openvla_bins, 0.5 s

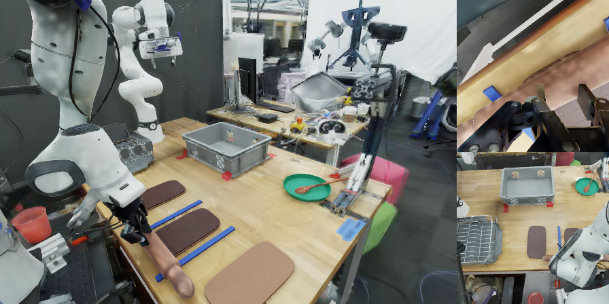R -235 239 638, 23 84 49, -14 -47 87, 41. Camera 546, -5 -90 -43

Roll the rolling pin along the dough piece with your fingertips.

137 120 134 130 128 126 121
